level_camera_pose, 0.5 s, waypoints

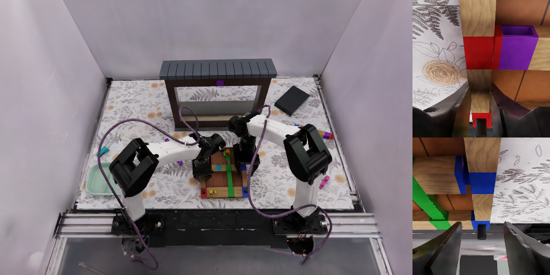R 137 897 373, -1 97 -25, 100 0 -1, 45. L -36 926 360, -1 100 8, 100 0 4, 20. Camera 949, -2 86 51, 100 2 0
R534724343499597475600500499045 L491732340499600508600500504020

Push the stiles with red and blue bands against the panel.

R534731342500596474600500499046 L490734340496600508600503504000
